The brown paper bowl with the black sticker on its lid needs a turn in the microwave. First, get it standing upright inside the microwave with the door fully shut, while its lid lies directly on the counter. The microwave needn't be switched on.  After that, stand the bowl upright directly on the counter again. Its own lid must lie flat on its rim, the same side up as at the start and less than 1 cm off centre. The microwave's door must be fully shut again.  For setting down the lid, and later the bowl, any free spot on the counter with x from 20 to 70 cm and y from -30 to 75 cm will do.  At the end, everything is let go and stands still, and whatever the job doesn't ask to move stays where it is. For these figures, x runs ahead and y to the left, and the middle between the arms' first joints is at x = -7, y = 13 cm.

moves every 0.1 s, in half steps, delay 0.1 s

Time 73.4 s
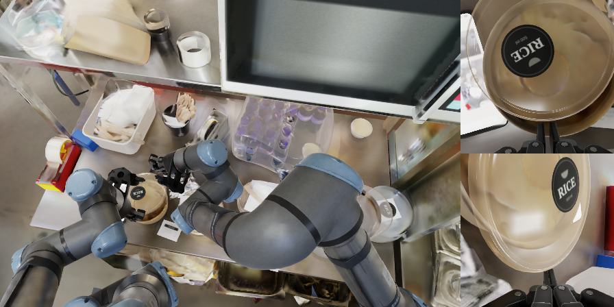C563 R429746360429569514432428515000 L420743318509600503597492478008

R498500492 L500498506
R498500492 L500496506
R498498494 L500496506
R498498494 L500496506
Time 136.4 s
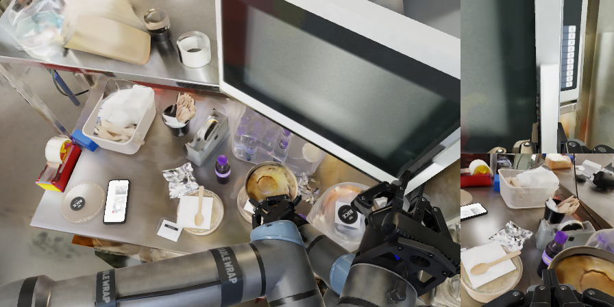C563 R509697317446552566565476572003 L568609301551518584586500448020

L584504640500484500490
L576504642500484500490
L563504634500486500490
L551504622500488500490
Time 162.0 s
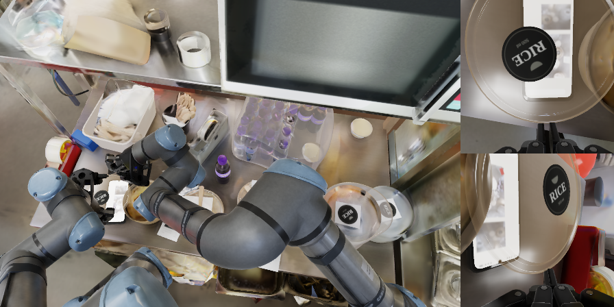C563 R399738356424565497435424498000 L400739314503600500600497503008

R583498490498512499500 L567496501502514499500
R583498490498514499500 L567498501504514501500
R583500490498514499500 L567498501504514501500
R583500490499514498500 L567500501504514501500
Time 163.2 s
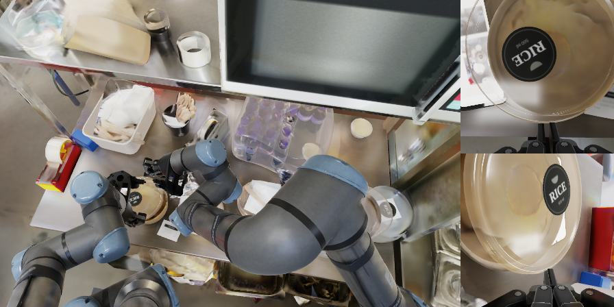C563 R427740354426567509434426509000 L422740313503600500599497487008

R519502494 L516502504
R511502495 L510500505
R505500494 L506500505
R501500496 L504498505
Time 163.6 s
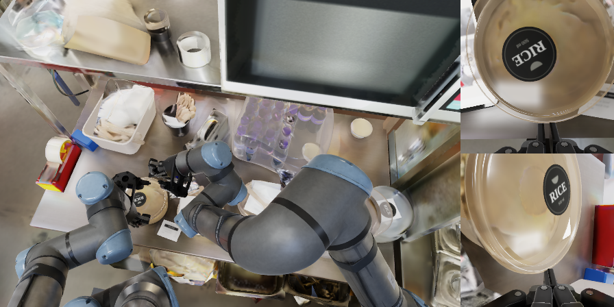C563 R429740354426567510434425510000 L423741312504600500599497485008

R499498496 L502498506
R497498497 L502498506
R496498495 L502498506
R496498495 L502498506
R496498495 L502498506
R496498495 L500498506
R497498497 L500498506
R497498497 L500498506
R497498497 L500498506
R494500495 L499500504
R494502495 L499502504
R492504494 L499502504502498501500
R490506495500496500500 L497504505
R490506495 L499504502
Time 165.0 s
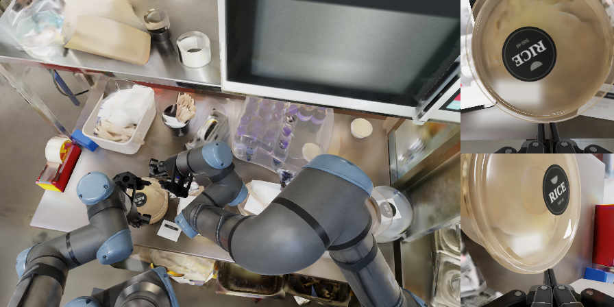C563 R430740354426567510434425510000 L424741313504600500599497485008

R490506495 L499502502
R492506494 L499502502
R494504493
R494504493
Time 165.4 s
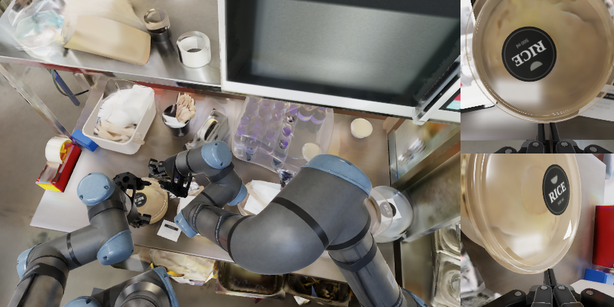C563 R429741354426567509434425509000 L423742312503600500599497486008

R494504493
R494502493
R494502493
R494502493 L499498504
R494502493 L499498504
R494502495 L499498504
R494502495 L499498504
R496502495 L499498504
R496502495 L499498504
R496502495 L499498504
R496504493 L499500502
R495506491
R495506491 L498502501
R495508491
R493510492 L499504502
R494510493 L499504502
R496510493 L499504504
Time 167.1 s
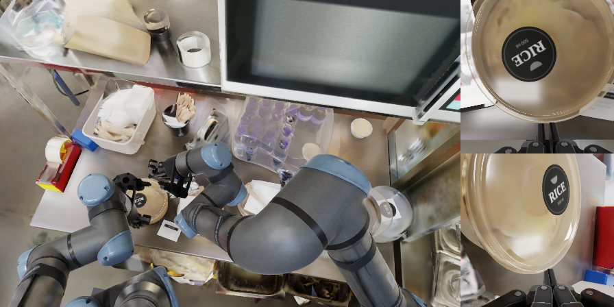C563 R429741353426567509434425509000 L423742312503600500599497486008

R496510495 L499506504
R496510495 L499504504
R496510495 L499504504
R494508495 L499504504
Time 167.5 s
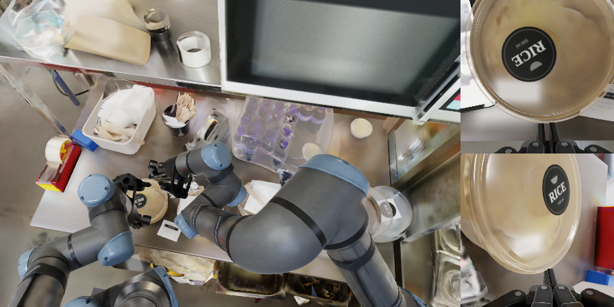C563 R429742353426567509434425509000 L423743312503600500599497486008

R494508495 L499504504
R494508495 L499502504
R496508493 L499502504
R496508493 L499502504
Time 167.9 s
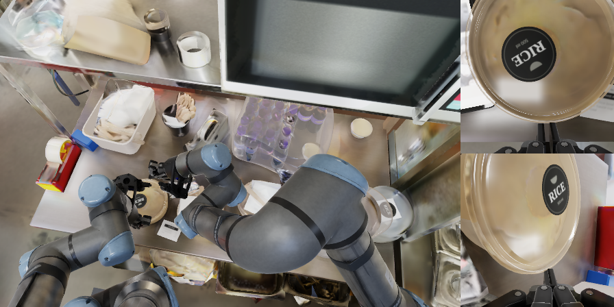C563 R429742353426566509434425509000 L423744312503600500599497486008

R496508493
R496506493
R496506493
R496506493
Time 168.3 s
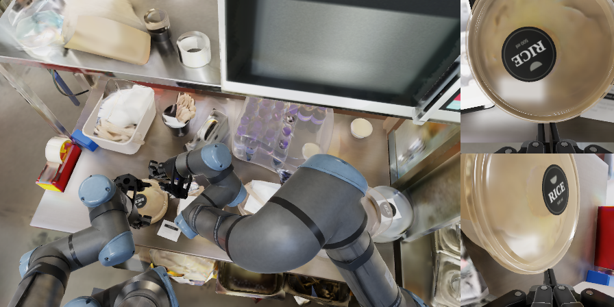C563 R429743354426566510434425509000 L423744312503600500599497486008

R496506493
R496506493
R496506493
R496506493 L499498504
R496506493 L499498504
R496506493 L499498504
R496506493 L499498504
R496506493
R496506493
R496508493
R496508493
R496510495 L499498502
R496510495
R496510495
R496510495 L498498501
R497510497
R497508497 L499498498
R498506499
R498504501 L501500496
R499502504 L500500494
R500502506 L499500490
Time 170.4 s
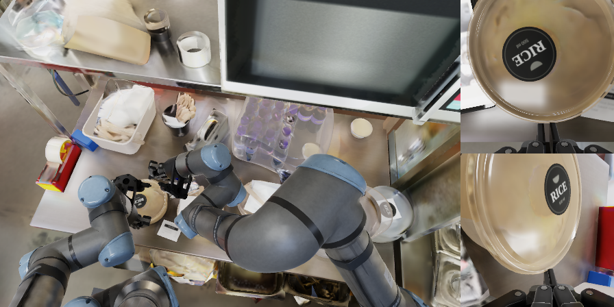C563 R428743353426567509434425509000 L423744312503600501599497486008

R501500510 L498500488
R501500510 L498502488
R501500510 L500502492
R500500508 L500502494
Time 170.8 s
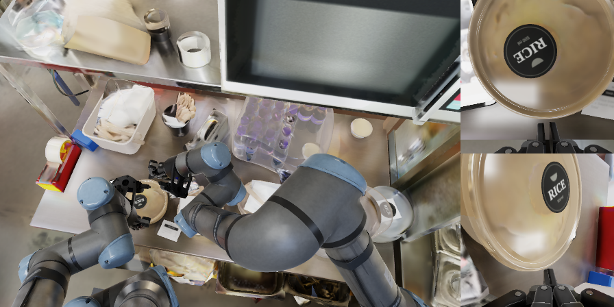C563 R428743354426567508434425509000 L423744311503600501599497486008

R500500506 L501502496
R499500504 L501500498
L501500498
hold
hold
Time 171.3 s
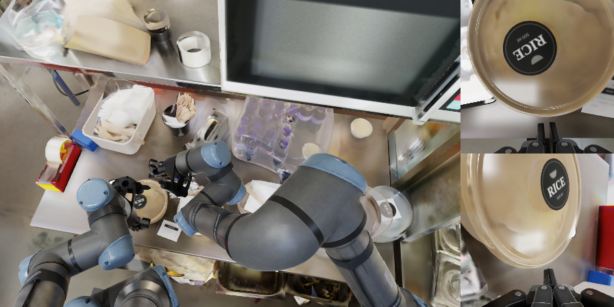C563 R428743355426567508434425509000 L423744310503600501599497486008

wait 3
R500488500 L500488500
R501474502 L499474498
R502456501 L498456499
R506438500 L496440499502498499500
R520422490499500496500 L485422500504498501500
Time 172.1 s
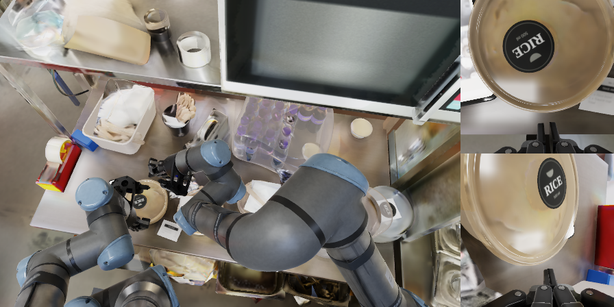C563 R428741355426567508434426509000 L423741310503600501599497486008

R533412478498500494500 L478410502506498500500
R556406456498500488500 L461396510511500501500
R575400438497500484500 L448388514515500502500
R593404420499500482500 L437386519519500501500
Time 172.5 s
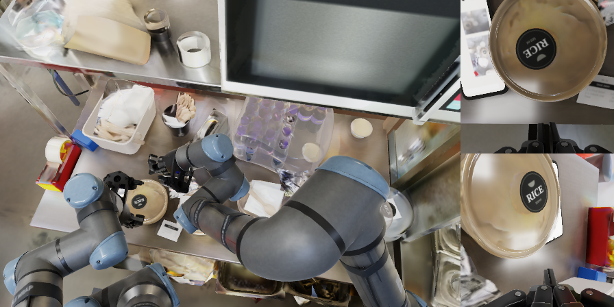C563 R433730352428569508431428510000 L420730310503600504599497486008

R604408408498500480500 L428388524521500502500
R602420407498500480500 L430400523520498503500
R598430410498500480500 L432410523520498503500
R582446425497500484500 L443428519515498502500
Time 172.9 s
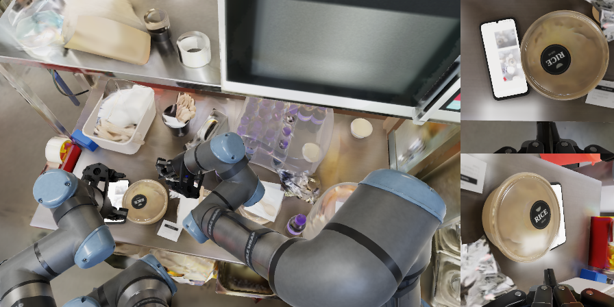C563 R445720342434575507426434511000 L412717313503599512599499487008

R567458438498498486500 L455442516513500500500
R546472457500498492500 L468462512509500502500
R527482473 L481476508
R514490483 L489486505
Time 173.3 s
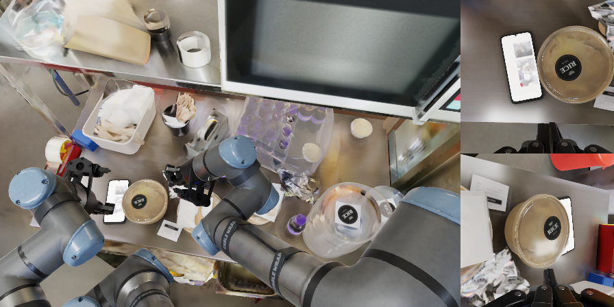C563 R452715335438578506422438511000 L407711315502599517599500487008

R505494490 L494492502
R503496495 L496494501
R501496496 L498496501
hold
